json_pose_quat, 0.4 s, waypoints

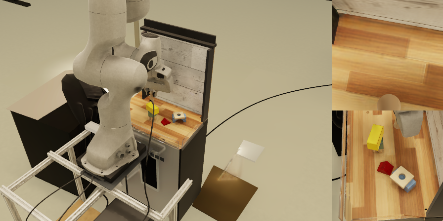R 318 72 96, 1 2 -100, 19 -98 -2, 19. Camera -634 -641 874, 67 45 -59, 55 -83 0
{"arm": {"position": [0.318, 0.072, 0.096], "rotation": [0.011, -0.995, -0.094, -0.004], "gripper": 0.019}}

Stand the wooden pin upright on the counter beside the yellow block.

{"arm": {"position": [0.315, 0.089, 0.056], "rotation": [0.006, -0.992, -0.129, -0.003], "gripper": 0.018}}
